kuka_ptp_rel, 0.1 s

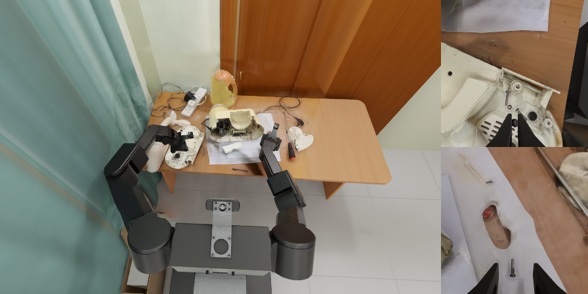R joints -42 12 33 -56 -31 -40 43, 654 -256 58, 68 -25 -69, -36 -93 -1, 29. L joints 65 -34 -71 51 52 -63 -40, 543 210 101, 9 -46 -88, -98 -18 0, 5. Camera -139 -5 1194, 54 3 -84, 4 -100 0

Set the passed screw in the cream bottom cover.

R: PTP_REL {A1 -0.20, A2 -0.35, A3 0.03, A4 0.90, A5 0.11, A6 -0.17, A7 -0.09}
R: GRIP(29.9)
L: GRIP(0.4)
